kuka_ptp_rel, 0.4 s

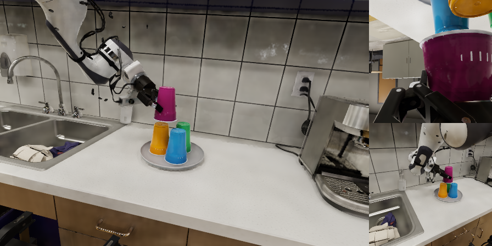R joints 35 52 -34 -80 -27 93 123, 619 -91 325, -33 -82 -47, 93 -37 -1, 76. Camera -15 -265 476, 94 16 -29, 20 -98 9

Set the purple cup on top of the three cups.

PTP_REL {A1 -2.03, A2 2.56, A3 0.11, A4 3.00, A5 0.38, A6 0.44, A7 -0.94}
GRIP(75.9)
